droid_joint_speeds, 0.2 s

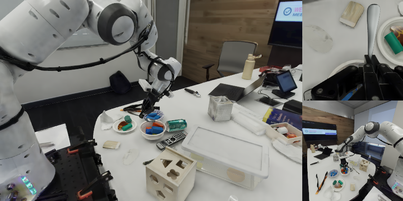R joints -1 54 21 -88 -2 110 32, 510 222 139, -56 11 -82, 25 97 -4, 7. Camera 136 -521 646, 45 77 -45, 86 -51 -1

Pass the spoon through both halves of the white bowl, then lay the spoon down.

[-0.01, -0.29, 0.01, -0.53, 0.04, 0.46, 0.24, 1.00]
